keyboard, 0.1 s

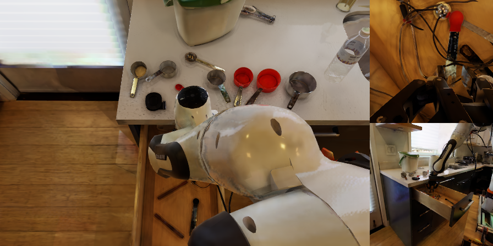R 18 808 306, 0 100 0, -86 0 51, 29. Camera 691, 0 89 46, 100 0 0

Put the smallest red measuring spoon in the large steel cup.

> s1 i1 e1 j1
